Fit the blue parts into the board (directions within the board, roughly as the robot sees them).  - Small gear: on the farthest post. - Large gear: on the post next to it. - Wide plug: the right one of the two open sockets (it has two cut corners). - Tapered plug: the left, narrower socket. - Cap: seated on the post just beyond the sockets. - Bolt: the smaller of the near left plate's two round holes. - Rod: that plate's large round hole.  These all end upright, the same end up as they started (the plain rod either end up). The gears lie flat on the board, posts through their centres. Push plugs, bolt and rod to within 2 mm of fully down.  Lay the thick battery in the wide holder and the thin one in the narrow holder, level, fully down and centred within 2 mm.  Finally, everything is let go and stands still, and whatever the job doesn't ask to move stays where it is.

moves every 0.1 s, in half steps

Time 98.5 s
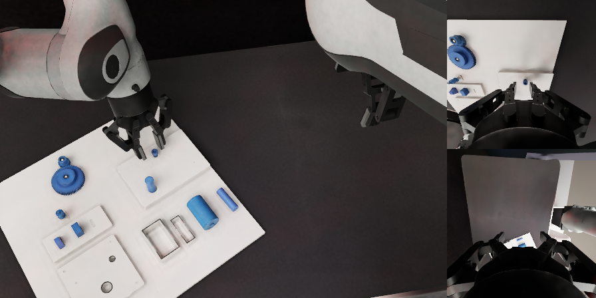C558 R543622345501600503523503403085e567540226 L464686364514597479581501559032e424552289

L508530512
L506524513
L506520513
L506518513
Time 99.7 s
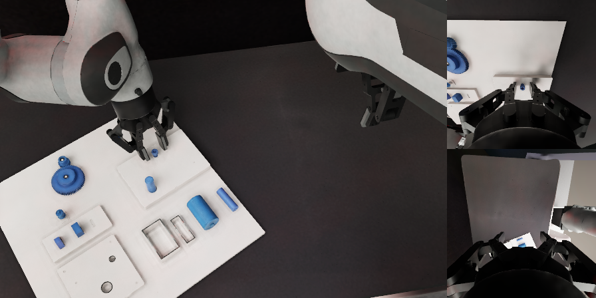C558 R543622345501600503523503403085e567540226 L465690366515597481580499559032e423555292

L501498496
L501498496
L499498496
L499498496
L499498496
L499498496
L499498496
L499498496500500502467
L499498496500500502467
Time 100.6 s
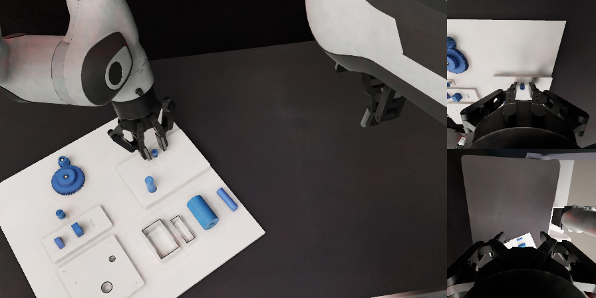C558 R543622345501600503523503403085e567540226 L465690366515597481580499559024e423555292

L499498496500500502472
L498498498500500502481
L498498498500500500488
L498498498500502500488
L498498498500502500488
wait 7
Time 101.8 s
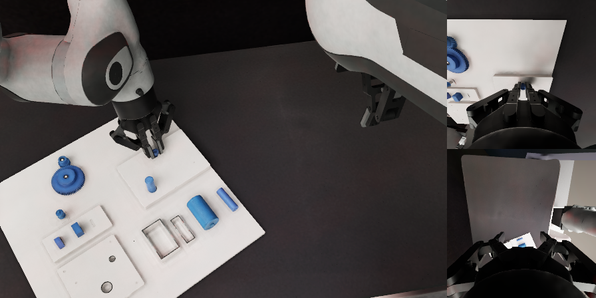C558 R543622345501600503523503403085e567540226 L465690366515597480581500559012e423554291

L499482496
L497468491
L499442494
L499420496
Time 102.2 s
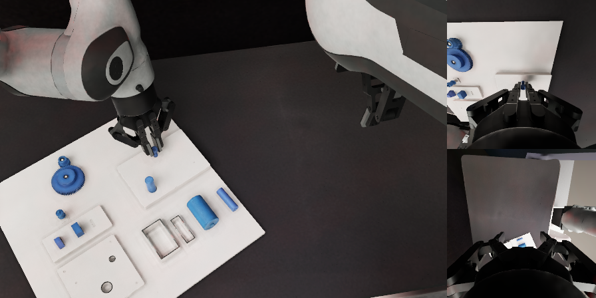C558 R543622345501600503523503403085e567540226 L465686365513597480582501558012e424552289

L495412485
L492412474500496498490
L483438444498496502490
L478464417495496503490
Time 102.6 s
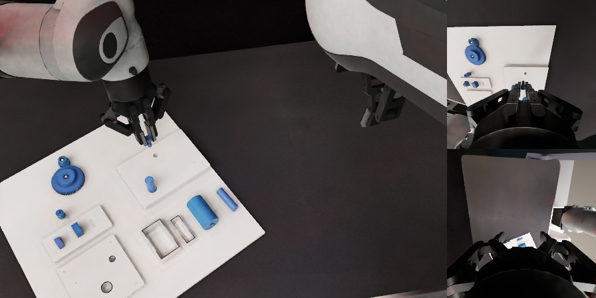C558 R543622345501600503523503403085e567540226 L464675362511597480582503558011e427546281

L469486379491496506490
L461498351488496510490
L454500332487496514490
L450496323489496516490
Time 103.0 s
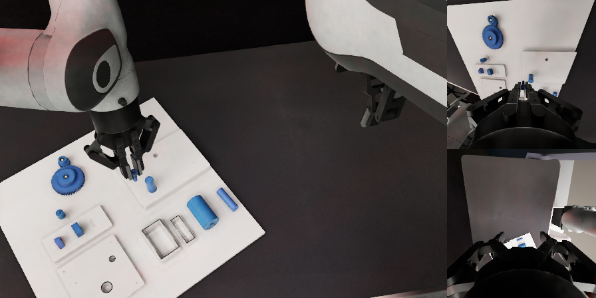C558 R543622345501600503523503403085e567540226 L459675342506596472581512557011e432539270

L452492335491496515490
L453490350495498515490
L459500377498498514490
L467512401498498512490
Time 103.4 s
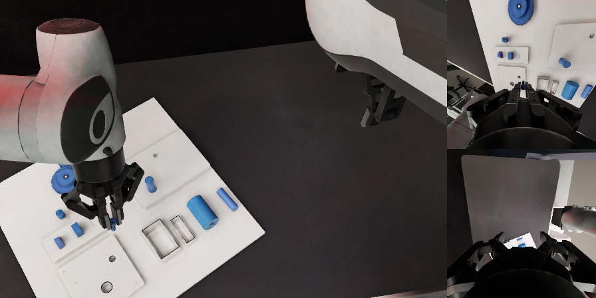C558 R543622345501600503523503403085e567540226 L452675321498594467580522556011e441534255

L479530435501498506490
L492548464
L504556490505496497490
L508560503505496495490
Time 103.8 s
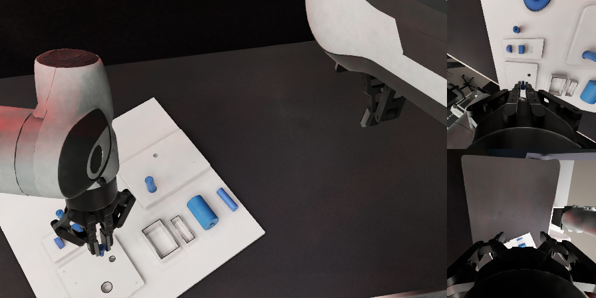C558 R543622345501600503523503403085e567540226 L449679313494594466579525556011e443533252

L510560510505496495490
L514558515503496494490
L516546515503494492490
L516534515503494492490
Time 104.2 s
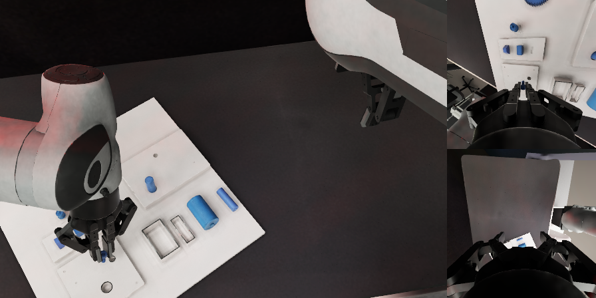C558 R543622345501600503523503403085e567540226 L449684312494594466580525555011e440534257

L515524517503494492490
L511518518503494494490
L511516518505494497490
L511514518505494495490
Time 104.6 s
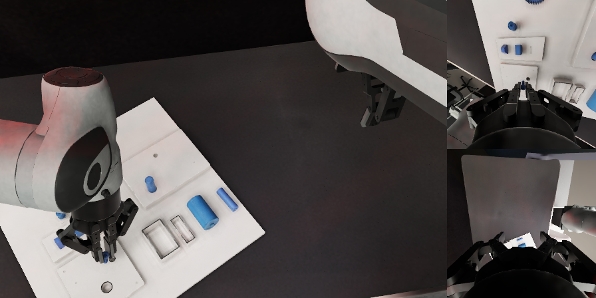C558 R543622345501600503523503403085e567540226 L449685313494594467579524556011e438535259

L511514516503496494490
L508510512
L507506507
L503502505
